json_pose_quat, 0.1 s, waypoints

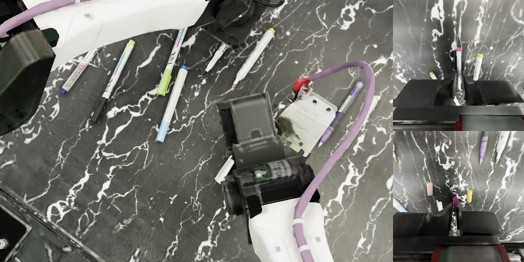R 292 -22 19, 37 -1 -93, 1 -100 2, 10. L 449 135 17, 37 1 -93, 2 -100 0, 9. Camera 178 -4 760, 15 12 -98, 58 -82 -2
{"right": {"position": [0.292, -0.022, 0.019], "rotation": [0.006, 0.982, 0.008, 0.190], "gripper": 0.010}, "left": {"position": [0.449, 0.135, 0.017], "rotation": [0.004, -0.982, -0.009, -0.186], "gripper": 0.009}}

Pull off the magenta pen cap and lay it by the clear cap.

{"right": {"position": [0.290, -0.024, 0.020], "rotation": [0.000, 0.982, 0.006, 0.188], "gripper": 0.023}, "left": {"rotation": [0.001, -0.982, -0.008, -0.189], "gripper": 0.022}}
